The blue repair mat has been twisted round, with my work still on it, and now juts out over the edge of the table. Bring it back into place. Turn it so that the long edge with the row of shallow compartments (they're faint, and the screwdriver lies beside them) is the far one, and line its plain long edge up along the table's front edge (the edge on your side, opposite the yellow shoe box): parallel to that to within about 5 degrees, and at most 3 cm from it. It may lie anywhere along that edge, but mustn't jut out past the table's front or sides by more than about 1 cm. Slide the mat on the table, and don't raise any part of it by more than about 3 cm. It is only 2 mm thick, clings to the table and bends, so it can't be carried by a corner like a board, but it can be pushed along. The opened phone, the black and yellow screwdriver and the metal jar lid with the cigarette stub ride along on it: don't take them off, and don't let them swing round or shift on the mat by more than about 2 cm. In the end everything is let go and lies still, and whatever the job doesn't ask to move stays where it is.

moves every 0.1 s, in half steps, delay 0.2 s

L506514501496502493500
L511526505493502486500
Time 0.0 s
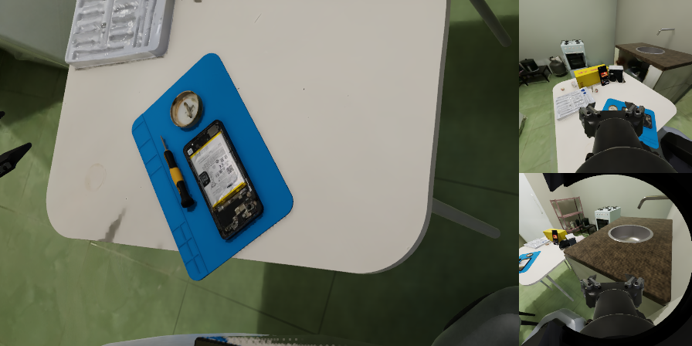C553 R566623279479558579597502524090e543592140 L323618316554557561576498435090e320593189

L520550509486504476500e478468528
L528566513477506467500e468456543
L531594516462506463495
L536602520453506457495
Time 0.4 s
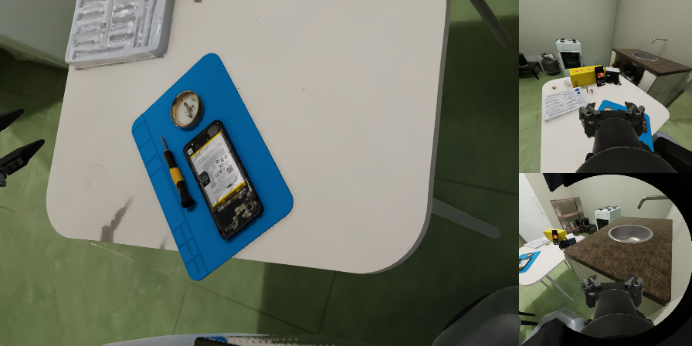C553 R566623279479558579597502524090e543592140 L327624318564553556572484433090e317590194

L536594522446506461488
L528590520440506470491e466424656
L525574517434504483484e480416664
L517576506425504495488
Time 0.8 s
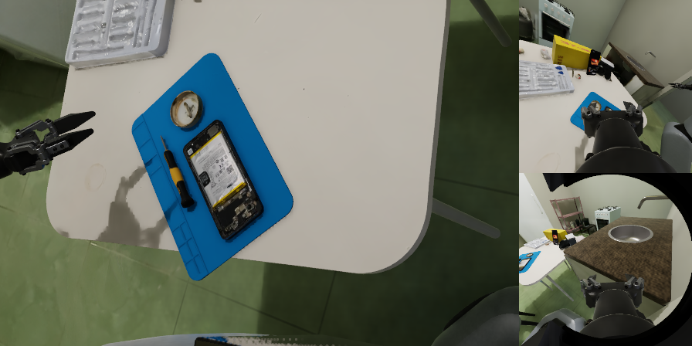C553 R566623279479558579597502524090e543592140 L335641323581546535558443442081e310581216

L513554497428498508482
L502544484430496523488
L504516493464498513493
L491516471456492534488e562340619
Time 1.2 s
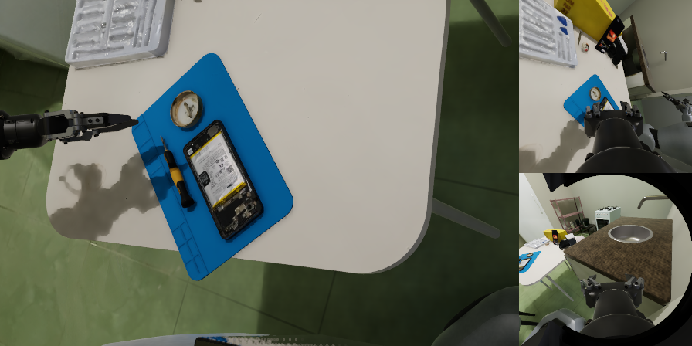C553 R566623279479558579597502524090e543592140 L341654325583555509556420477061e310566245

L478516451445486554489e618292658
L476516415443478568491e653268643
L466518390448472582500e676284611
L472518367463466579500e665320557
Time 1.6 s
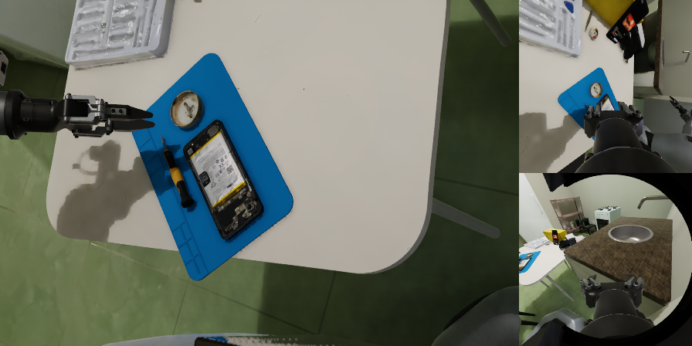C553 R566623279479558579597502524090e543592140 L345657324573569498568427497047e321545264

L496516365476468568500e652368529
L515518376489470551500
L522518392497474543500
L522516407501476535500
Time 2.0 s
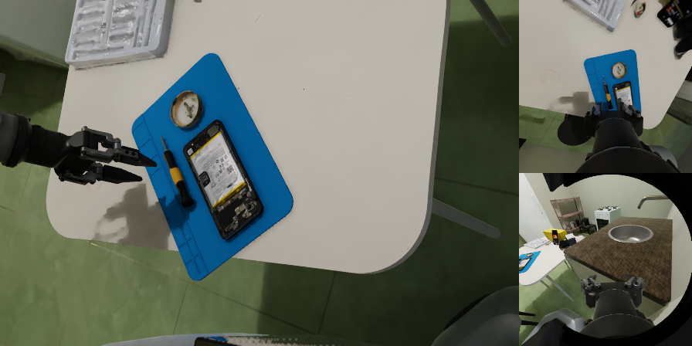C553 R566623279479558579597502524090e543592140 L340662305529595494592473528045e351513278

L520512421503480528500
L515510440503484519500e480478458
L513508456503488513500e425484421
L518502486503494503500
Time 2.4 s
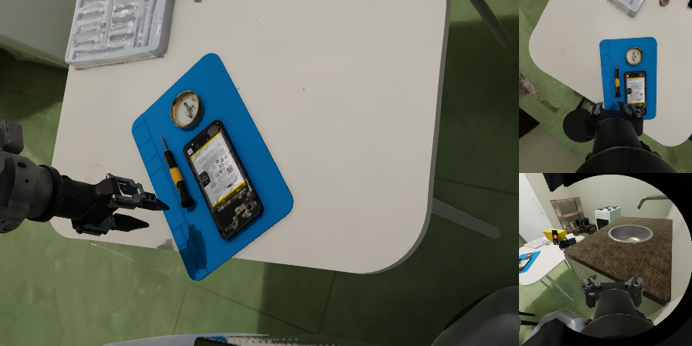C553 R566623279479558579597502524090e543592140 L342665289504600499590496543045e364504277

L515500498
L504500501
hold
hold
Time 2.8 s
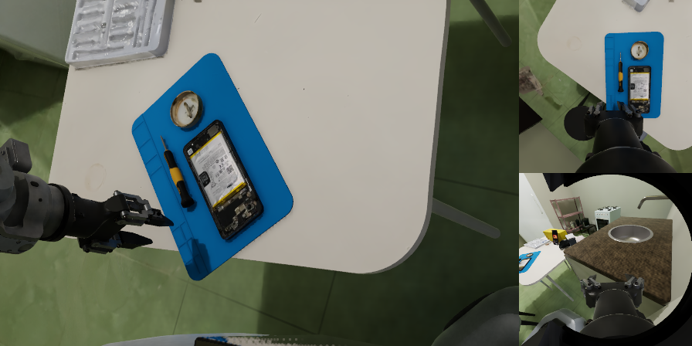C553 R566623279479558579597502524090e543592140 L344666285501600501589499546045e355503269

L501514504
L500528508
L500536506e442534491
L499536504e434536483
L505528505
L500518506
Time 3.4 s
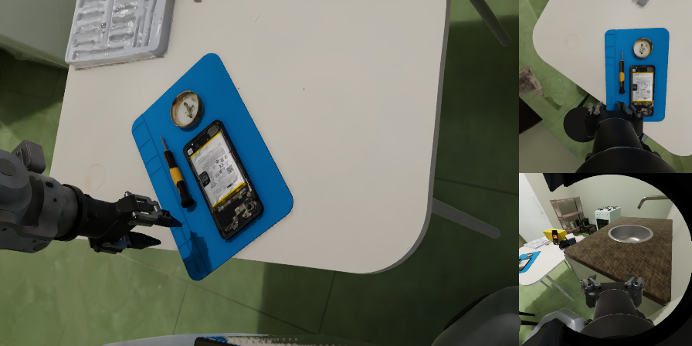C553 R566623279479558579597502524090e543592140 L344671285500600500589500546045e349507269

L500512502e461518475
L498510501e454518463
L502506507
L500506506
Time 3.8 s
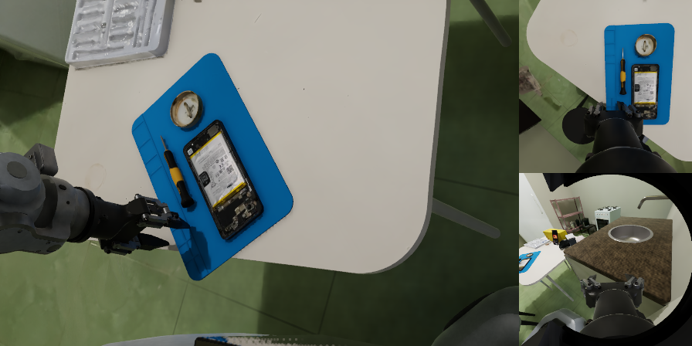C553 R566623279479558579597502524090e543592140 L344675286500600500589500546045e341512266

L500504506e478510482
L499504506e480510482
L500504506
L499504506
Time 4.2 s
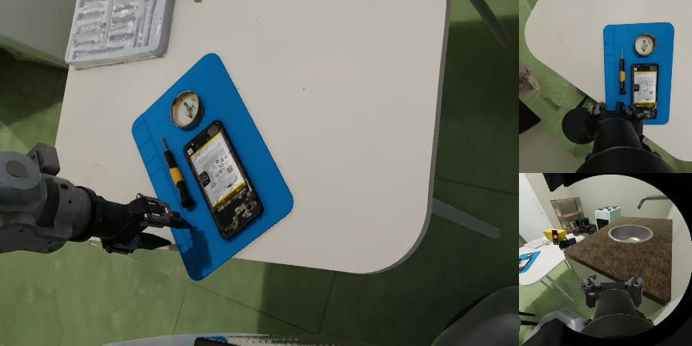C553 R566623279479558579597502524090e543592140 L344675286500600500589500546044e337513263

L499504506
L499504506
L499504506
L499504506
L499504506
L499504506
L499504506
L499504506
L500504506
L500502506
L499502506
L499502506502500499479e476510473
L499500506502500499479e470514465
L497500503502498500486
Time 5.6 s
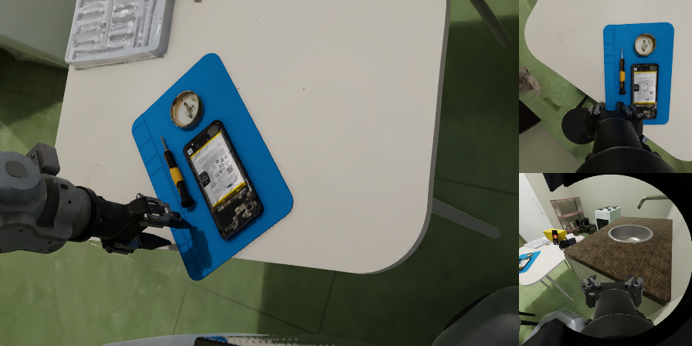C553 R566623279479558579597502524090e543592140 L344675286501600500589499545041e336514261

L495500503502498500490
L498502501502500500492e481510479
L496500501502500500492e476514473
L498500501500500500492
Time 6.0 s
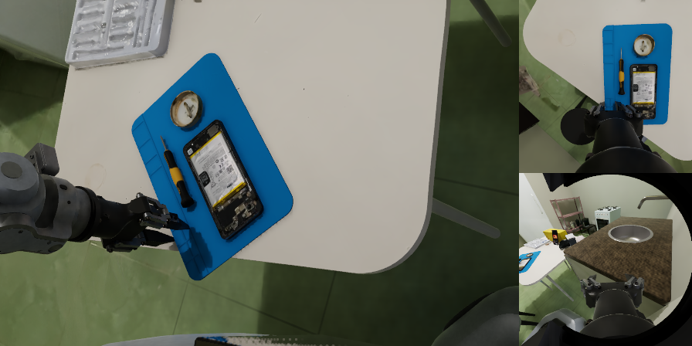C553 R566623279479558579597502524090e543592140 L344675286501600501589499546032e332515257

hold
hold
L498498501e480512474
L498498501e477514469
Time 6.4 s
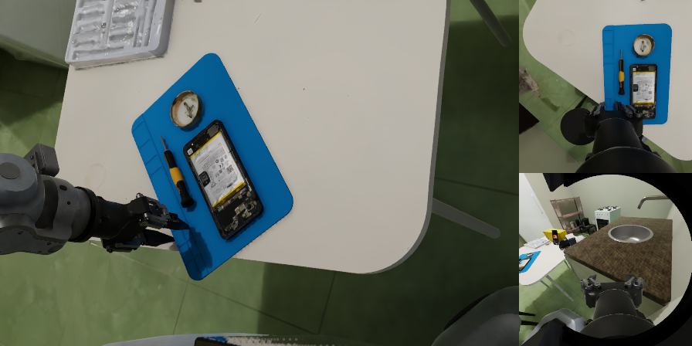C553 R566623279479558579597502524090e543592140 L344675286501600501589498545032e330517254

L498498501502500500468
L498494501
L500492500
L504496501e485510478
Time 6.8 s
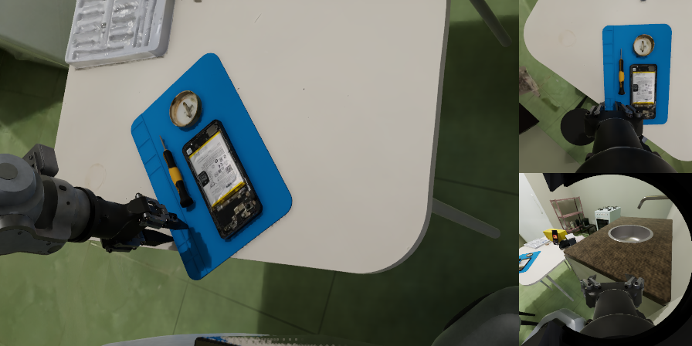C553 R566623279479558579597502524090e543592140 L344675286501600501589499546032e328518251

L504498499e483512479
L506500500
L504500499
L504500499
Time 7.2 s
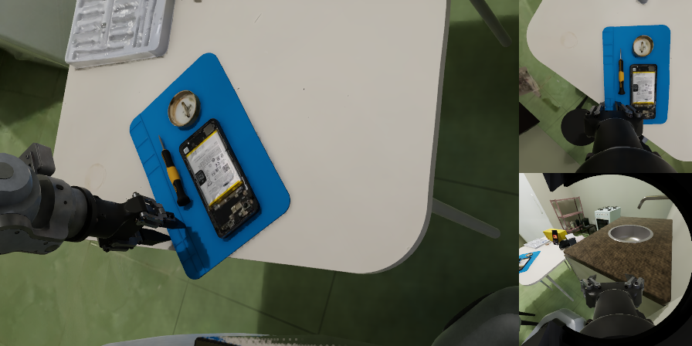C553 R566623279479558579597502524090e543592140 L343674286500600502589499546032e327518249

L504500499
hold
hold
hold
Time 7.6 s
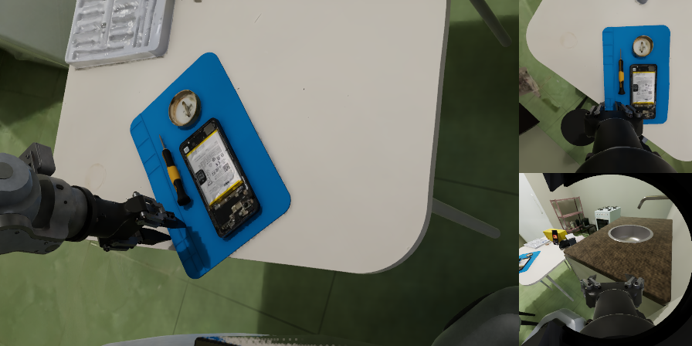C553 R566623279479558579597502524090e543592140 L344674287501600502589499546032e326519249

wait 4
L496500501500504498490
L493500502501510496490
L485498511501518496490
L479498517502524499490
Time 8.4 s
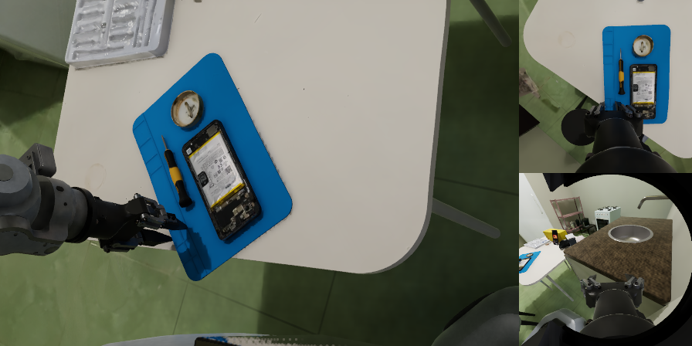C553 R566623279479558579597502524090e543592140 L344675286502600501590498543032e326519248

L473498524502530500490e498502500
L471498526502534500490
L471498532502534499490
L471498532502534500490
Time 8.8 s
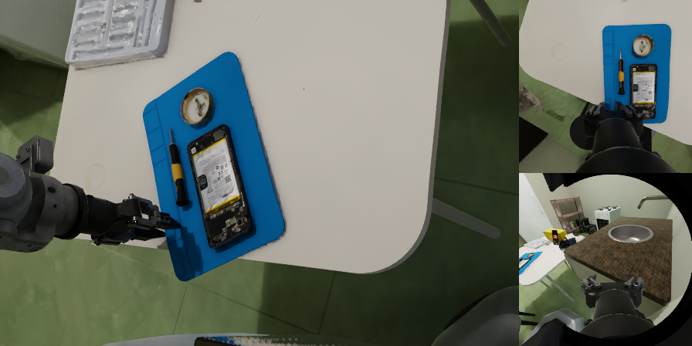C553 R566623279479558579597502524090e543592140 L340674288504600500597496523032e326519248

L470500538502534500490e516494535
L471500540502536500490e523490545
L460498543501536502490
L461498546502534500490
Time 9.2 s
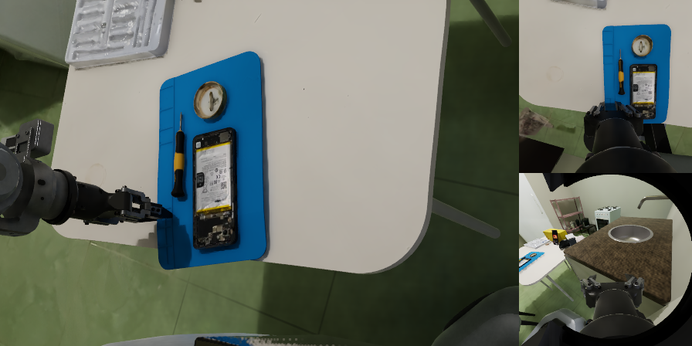C553 R566623279479558579597502524090e543592140 L336674293505600500600495497032e327519252

L460498552502536500490e520500544
L460500552502536500490e527498556
L453498554501536502490
L453498556500536502490
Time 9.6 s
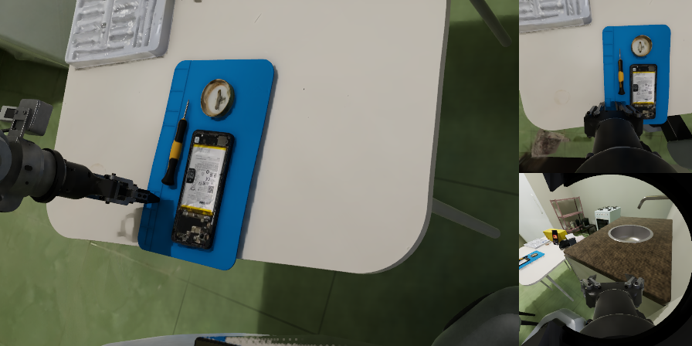C553 R566623279479558579597502524090e543592140 L329674301505600499595495470032e329520259

L452498560502536500490
L451500562502534500490
L449500555502534500490e508522535
L448498557502536500490
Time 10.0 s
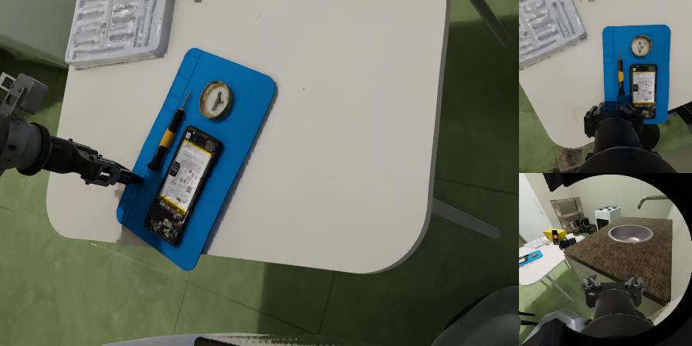C553 R566623279479558579597502524090e543592140 L321674311504600497583495445032e332523266

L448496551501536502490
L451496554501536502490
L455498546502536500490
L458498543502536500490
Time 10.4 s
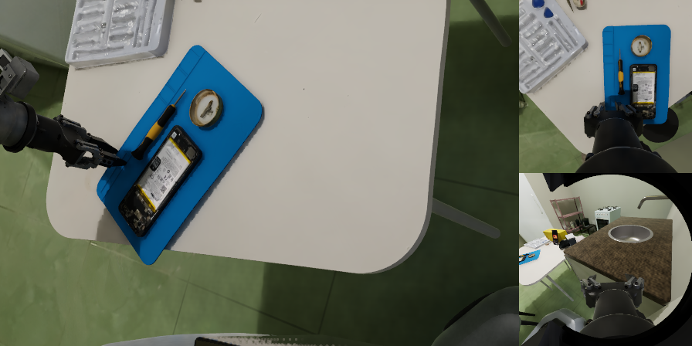C553 R566623279479558579597502524090e543592140 L311675320503600497565495424032e332527272

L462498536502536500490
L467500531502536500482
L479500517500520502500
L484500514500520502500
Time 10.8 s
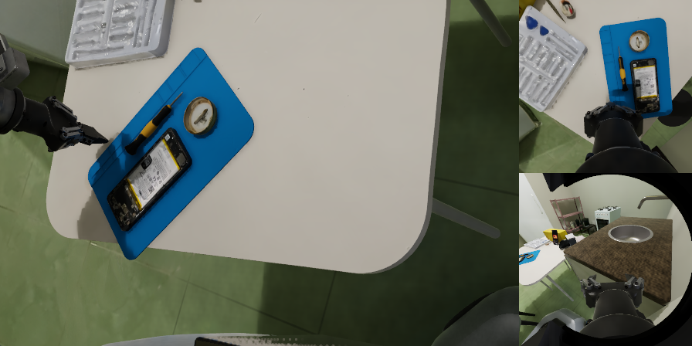C553 R566623279479558579597502524090e543592140 L304674327503600497542496409000e333532277

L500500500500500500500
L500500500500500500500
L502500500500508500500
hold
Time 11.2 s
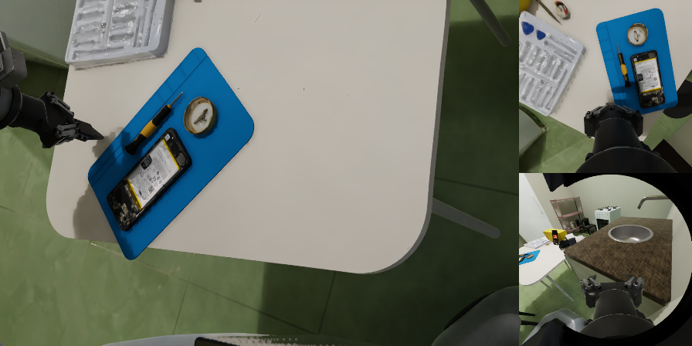C553 R566623279479558579597502524090e543592140 L302674328502600496535496406000e333533278

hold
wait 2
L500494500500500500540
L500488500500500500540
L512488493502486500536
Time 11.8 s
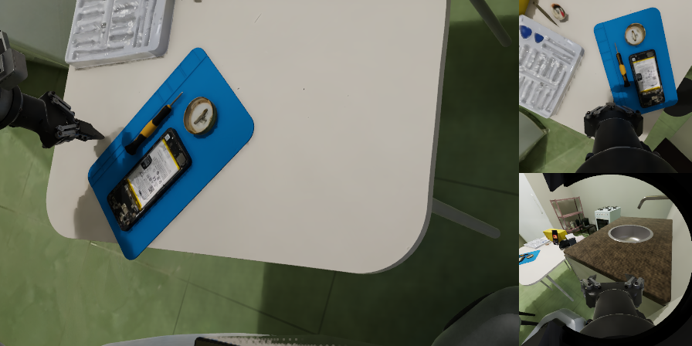C553 R566623279479558579597502524090e543592140 L302674329502600496533496406004e333533278

L525490484502472500516
L533486477502466499505
L532480479504466501500
L522498487502482500500
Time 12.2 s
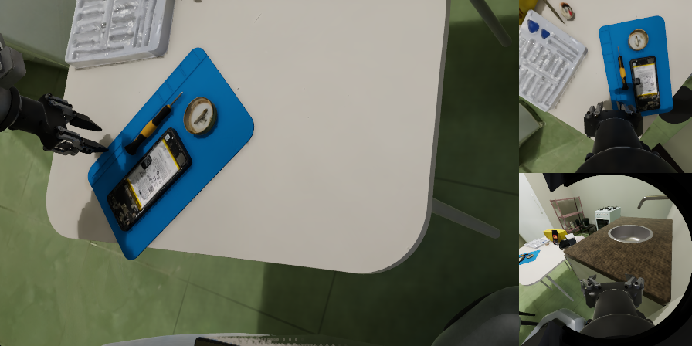C553 R566623279479558579597502524090e543592140 L305672327501600498545497411043e334530276

L514520493
L503524497
L500520500e486516497
L499512504e489512495
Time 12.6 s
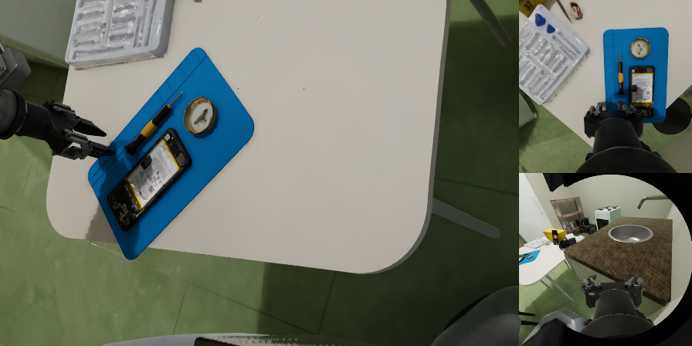C553 R566623279479558579597502524090e543592140 L308673324501600499555498417044e333527273

L501510502
L499506504
L500506502
L500504502
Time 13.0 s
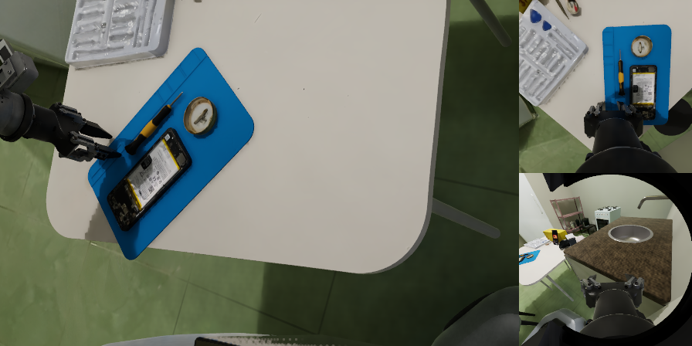C553 R566623279479558579597502524090e543592140 L308675324501600499555498417044e332529273

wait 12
L500502502
L500500502
L500500500500498500479
L500500500500498500479
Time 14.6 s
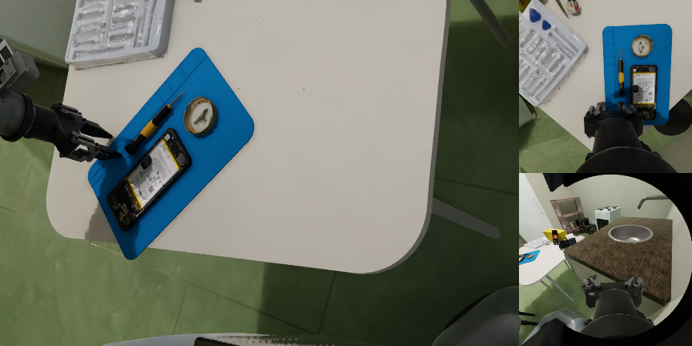C553 R566623279479558579597502524090e543592140 L308675325501600499555498416045e332530274

L497500505502498500485
L499500504502500500493
L499500504502500500493
L500500502502500500492
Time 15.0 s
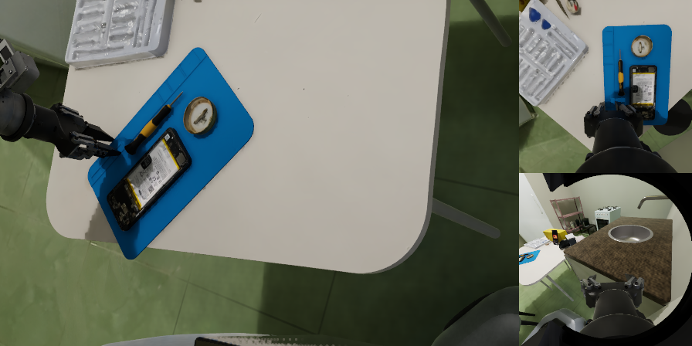C553 R566623279479558579597502524090e543592140 L308675324501600499555498417032e332530273

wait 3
L500498502
hold
L500496502
L500494502
L500492502500500500468
L500494500
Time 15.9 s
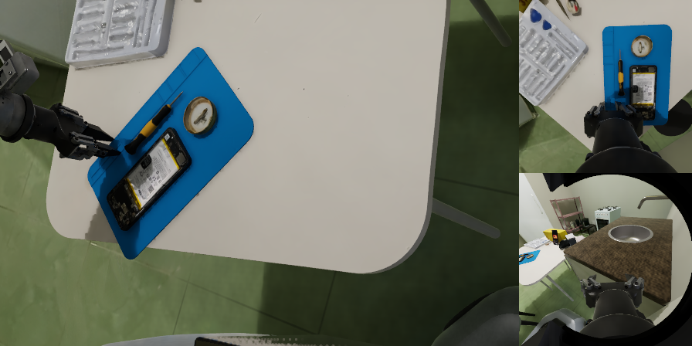C553 R566623279479558579597502524090e543592140 L308675325501600499555499417032e332529273

hold
hold
hold
hold
hold
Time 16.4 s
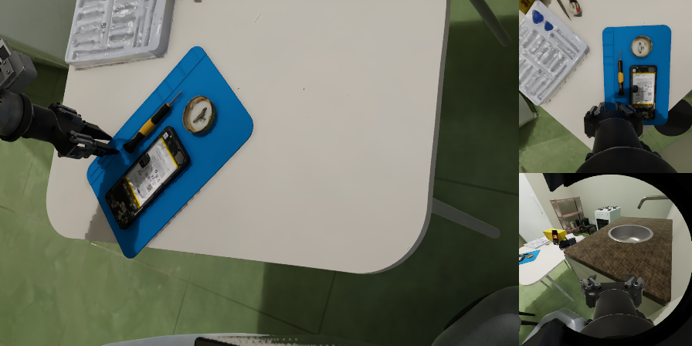C553 R566623279479558579597502524090e543592140 L308675325501600500555499417032e332529273

hold
hold
L493500504497504497490
L485500509495508497490
L473502518498516500490
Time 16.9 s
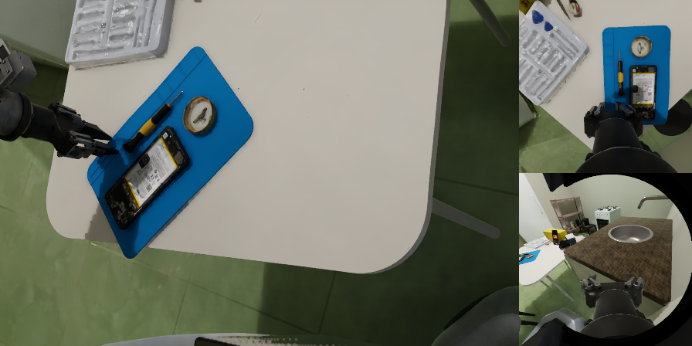C553 R566623279479558579597502524090e543592140 L308674325502600499555498416032e332529273

L467504523500522500490
L467502525500526500490
L471502526500530500490
L481502516500518502490
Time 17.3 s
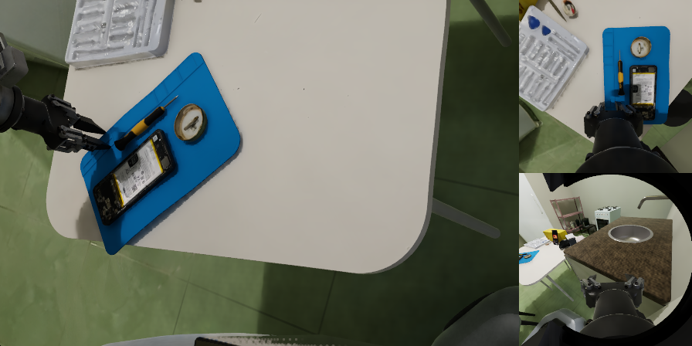C553 R566623279479558579597502524090e543592140 L303674328503600497543496410032e332533276

L487504511500518502490
L488502514500528500490
L491502512500520500490
L495502511500520500490
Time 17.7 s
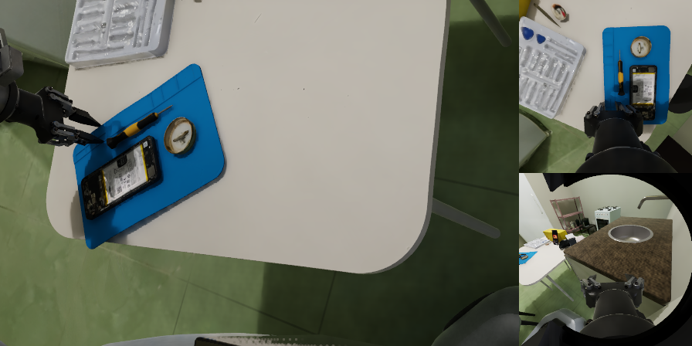C553 R566623279479558579597502524090e543592140 L300674331502600496526496404032e332535279

L499502512500528500490
L501500513500532500490
L506502510500534500490e498504500
L509502506500530500490e497502497
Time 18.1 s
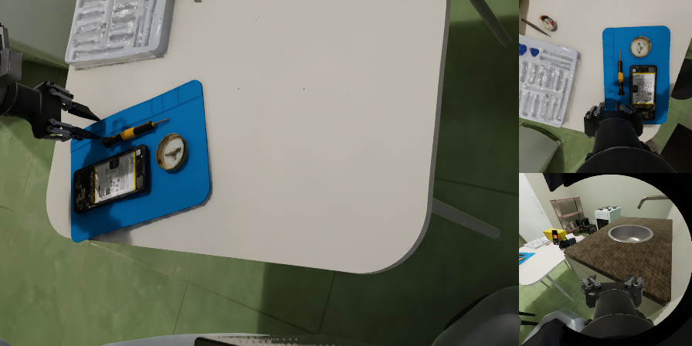C553 R566623279479558579597502524090e543592140 L298674333501600496508496400032e333537280

L515504504500524498490
L512502503500514500490
L510502501500510500490
L511502499500512500490
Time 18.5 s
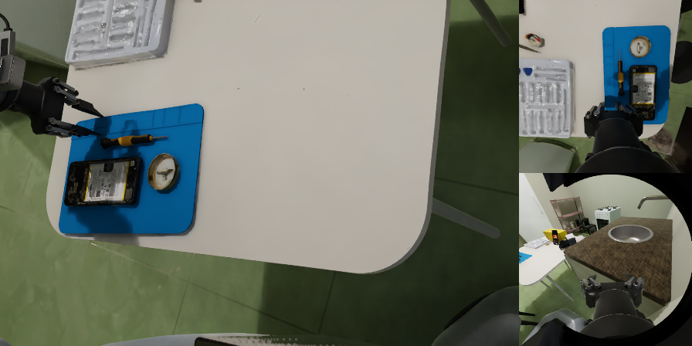C553 R566623279479558579597502524090e543592140 L299674334500600496488496401032e333537281

L509502498500508498490
L505502497e492502492
Le492502492
hold
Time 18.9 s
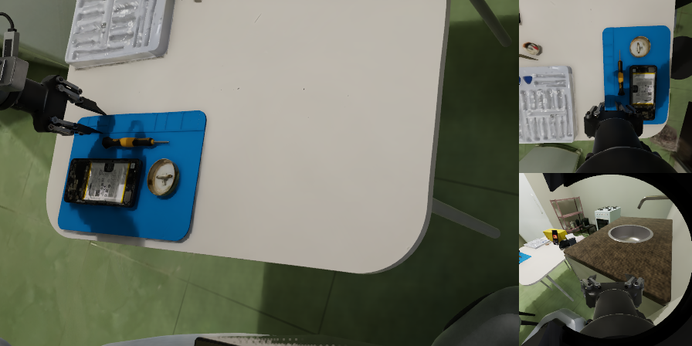C553 R566623279479558579597502524090e543592140 L301674334500600496482496402032e334536281

hold
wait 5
L500504500502500500490
L500508500506500500490
L500506500504500499514
